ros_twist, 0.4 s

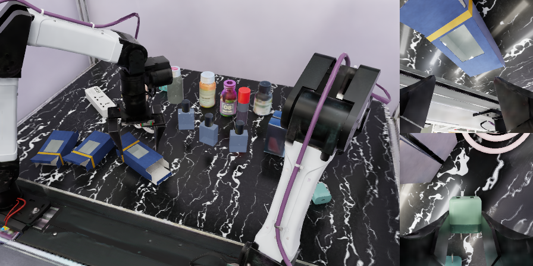R 426 -335 40, 51 37 -78, 58 -81 -1, 41. L 239 83 79, -6 2 -100, 60 -80 -5, 86. Camera -305 -324 651, 72 31 -63, 40 -92 0

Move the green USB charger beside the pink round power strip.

right_twist: {linear: {x: 0.000, y: 0.000, z: 0.000}, angular: {x: 0.00, y: 0.00, z: 0.00}}
right_gripper: {position: 0.035}
left_twist: {linear: {x: 0.016, y: 0.035, z: -0.001}, angular: {x: -0.06, y: 0.01, z: 0.94}}
left_gripper: {position: 0.086}
